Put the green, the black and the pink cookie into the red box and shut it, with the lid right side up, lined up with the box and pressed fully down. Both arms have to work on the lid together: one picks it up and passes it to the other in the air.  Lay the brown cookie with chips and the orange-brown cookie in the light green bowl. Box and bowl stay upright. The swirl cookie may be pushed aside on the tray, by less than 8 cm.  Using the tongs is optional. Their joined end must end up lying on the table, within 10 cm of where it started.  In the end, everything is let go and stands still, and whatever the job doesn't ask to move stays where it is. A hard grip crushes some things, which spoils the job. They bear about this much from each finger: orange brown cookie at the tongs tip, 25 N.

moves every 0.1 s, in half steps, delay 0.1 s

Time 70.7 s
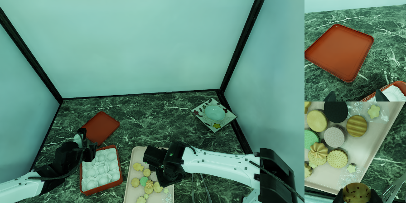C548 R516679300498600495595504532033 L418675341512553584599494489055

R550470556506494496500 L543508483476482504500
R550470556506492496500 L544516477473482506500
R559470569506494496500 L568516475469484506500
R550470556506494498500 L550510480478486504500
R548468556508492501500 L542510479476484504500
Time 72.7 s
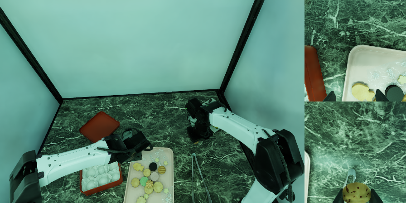C548 R551676345500600500597500524033 L469681331500590543599494514055

R535476573512496503500 L535524461477496508500
R532474575512494503500 L533528458477496510500
R541474587512496503500 L551528462477496508500
R534474575512496503500 L539526465481496509500
R535480571510496503500 L529530460483498511500
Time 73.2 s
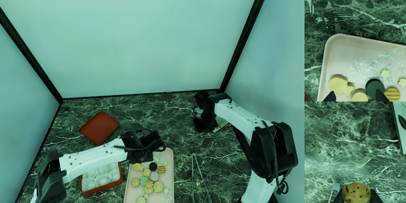C548 R560676358500600503598500522033 L481685328500594533598494517055

R535482571510494503500 L525528462485496511500
R542482585512496505500 L537530467485498509500
R537482569510496503500 L526526470489498507500
R537486567508496503500 L512524469489500509500
R533486571510494503500 L500516470491498509500
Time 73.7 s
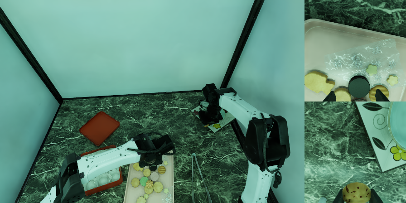C548 R568678369499600504598500519033 L489690326499596528598496519055

R542488585510496505500 L508510477493500508500
R537488563508496503500 L506510478493500508500
R539490563508498503500 L500510478493500508500
R537488563508496503500 L492508477493500510500
R540488577510496503500 L490504479495502510500
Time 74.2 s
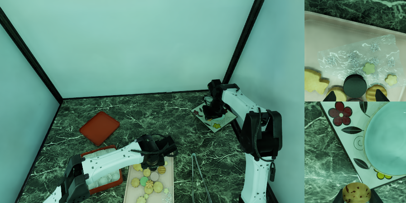C548 R575681381499600507598500518033 L491692325499597526598496520055

R537488563508496503500 L491502481495502508500
R536488551506498502500 L493502481497502508500
R527484540506496502500 L495504484498502506500
R523480542506496502500 L497502490
R521482538506496502500 L496502496
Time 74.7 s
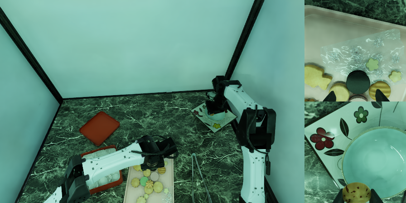C548 R582683392498600510599500517033 L491692323496597524598499520055

R520482532504496502500 L496502502
R516482523
R511478517504496502500
R511478515504496502500
R511478515504496502500
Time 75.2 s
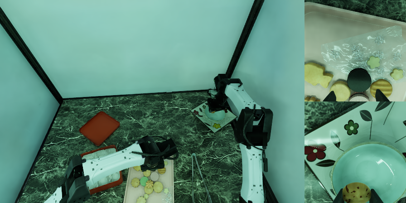C548 R584685397498599510599501517033 L490692322496597524598500519055

R514478521506496502500
R514480521506496500500
R513480517
R507478513
R505476508
